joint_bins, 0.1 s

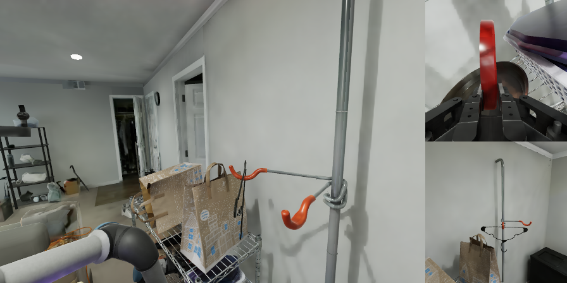R joints -145 18 55 -233 -128 42, 612 406 -313, 96 -8 -28, -20 -86 -46, 17. Camera 196 -427 525, 58 80 -15, 81 -59 -3

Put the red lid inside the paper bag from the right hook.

133 124 135 126 124 130 0
